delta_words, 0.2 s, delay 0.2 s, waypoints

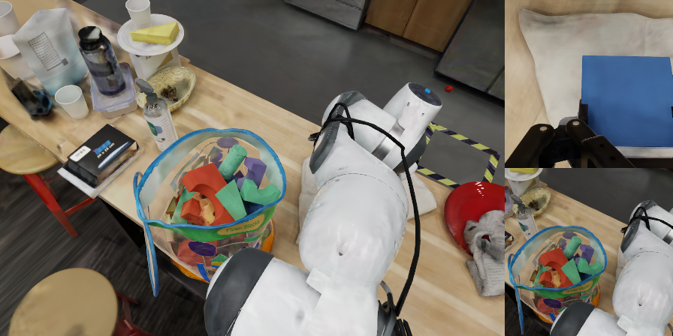R 235 774 444, -24 97 -4, 12 7 99, 66. Camera 882, 0 83 55, 100 0 0

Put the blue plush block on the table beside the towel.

R left 12 down 16 near 83 tipaway 1 ccw 9 tipleft 11 close 40
